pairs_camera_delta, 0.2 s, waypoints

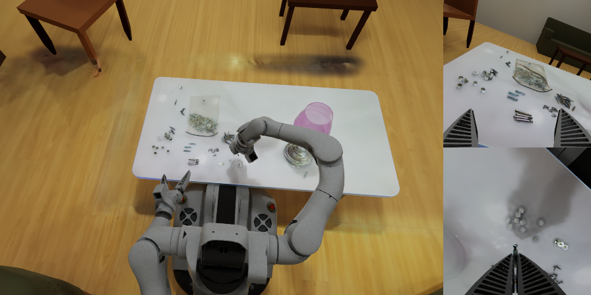R 77 21 1407, -10 21 97, -82 53 -20, 4. L -213 130 1289, 10 -63 77, 95 -18 -27, 119. Camera 1333, 1 -47 -88

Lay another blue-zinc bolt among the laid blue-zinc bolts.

R: position x=-65 y=-11 z=+9 rotation rx=+1.5 ry=-5.9 rz=-14.4 grip=-4 | L: grip=-1
